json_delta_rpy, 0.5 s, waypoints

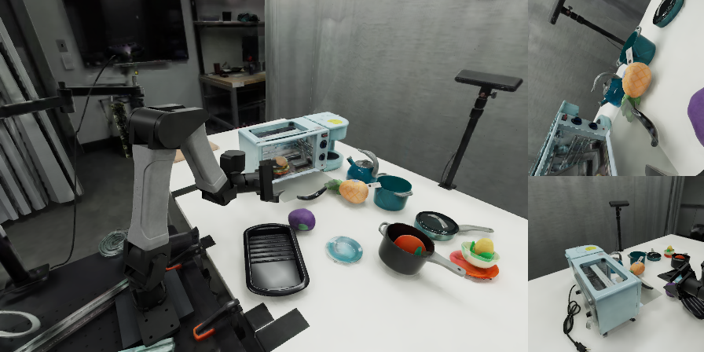R 454 147 131, 97 -17 -15, -21 -42 -88, 74. Camera 15 -458 564, 46 74 -49, 84 -54 -3

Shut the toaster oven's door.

{"arm": {"position": {"x": -3.8, "y": -13.4, "z": -21.3}, "rotation": {"roll": 11.1, "pitch": 11.8, "yaw": -19.3}}}
